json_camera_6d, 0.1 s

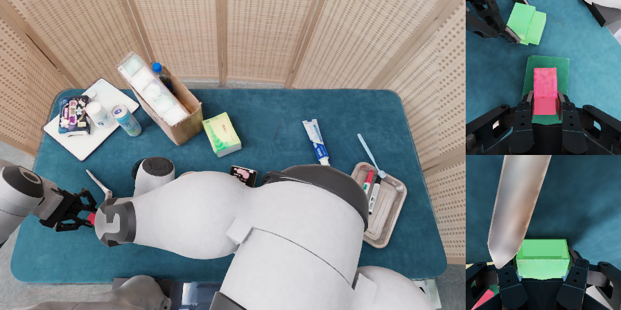R -282 231 798, -34 63 69, 72 65 -24, 57. L -433 195 774, 39 53 76, -48 82 -32, 27. Camera 855, 2 -36 -93
{"right": {"position": [-0.282, 0.231, 0.798], "rotation": [0.600, -0.422, 0.680, 0.724, 0.649, -0.236], "gripper": 0.057}, "left": {"position": [-0.433, 0.195, 0.774], "rotation": [0.786, 0.237, -0.572, -0.479, 0.817, -0.320], "gripper": 0.027}}

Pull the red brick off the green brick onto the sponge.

{"right": {"position": [-0.280, 0.232, 0.796], "rotation": [0.601, -0.425, 0.677, 0.724, 0.648, -0.236], "gripper": 0.017}, "left": {"position": [-0.430, 0.198, 0.774], "rotation": [0.783, 0.235, -0.577, -0.482, 0.815, -0.322], "gripper": 0.000}}
